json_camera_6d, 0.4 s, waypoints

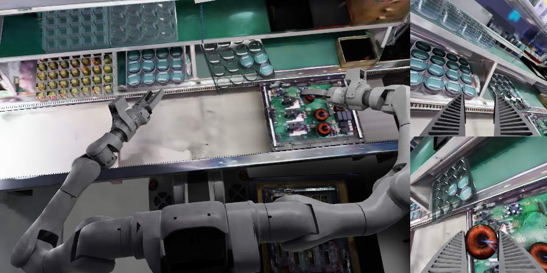R 413 -166 1220, -48 -17 86, 85 17 50, 57. L -194 -168 1214, 43 -67 61, 81 -2 -59, 54. Camera 1252, -2 -32 -95
{"right": {"position": [0.413, -0.166, 1.220], "rotation": [0.227, -0.972, -0.062, 0.849, 0.166, 0.502], "gripper": 0.057}, "left": {"position": [-0.194, -0.168, 1.214], "rotation": [-0.402, -0.743, -0.536, 0.810, -0.016, -0.586], "gripper": 0.054}}

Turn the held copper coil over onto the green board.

{"right": {"position": [0.423, -0.172, 1.232], "rotation": [0.162, -0.983, -0.086, 0.891, 0.109, 0.440], "gripper": 0.050}, "left": {"position": [-0.239, -0.165, 1.226], "rotation": [-0.356, -0.750, -0.557, 0.871, -0.051, -0.488], "gripper": 0.054}}
